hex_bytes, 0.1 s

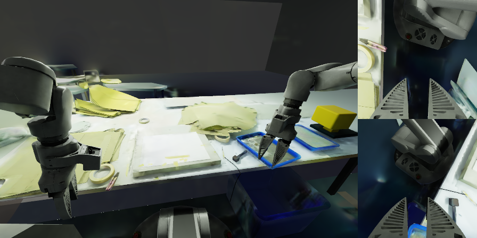R 382 440 474, -18 97 -15, -63 0 78, 48. L -332 437 273, -16 99 -5, 31 0 -95, 53. Base. Camera 553, 0 46 89, 100 0 0

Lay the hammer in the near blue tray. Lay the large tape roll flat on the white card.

80080080080080080098880080080080080080090383E80D7FD
